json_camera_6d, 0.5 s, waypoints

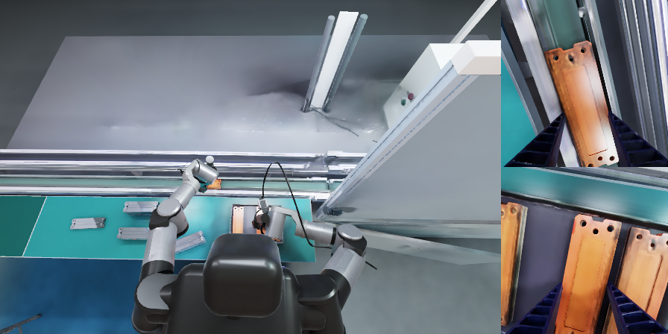R 60 277 1188, -17 16 97, 97 -16 19, 57. L -246 91 1296, -19 24 95, 26 -92 29, 56. Camera 1222, -2 -43 -90
{"right": {"position": [0.060, 0.277, 1.188], "rotation": [-0.185, -0.974, 0.133, 0.968, -0.157, 0.194], "gripper": 0.057}, "left": {"position": [-0.246, 0.091, 1.296], "rotation": [-0.947, -0.302, -0.112, 0.260, -0.922, 0.287], "gripper": 0.056}}

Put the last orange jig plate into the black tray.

{"right": {"position": [0.062, 0.264, 1.165], "rotation": [-0.186, -0.974, 0.132, 0.968, -0.158, 0.195], "gripper": 0.072}, "left": {"position": [-0.246, 0.084, 1.271], "rotation": [-0.944, -0.313, -0.108, 0.272, -0.918, 0.288], "gripper": 0.015}}
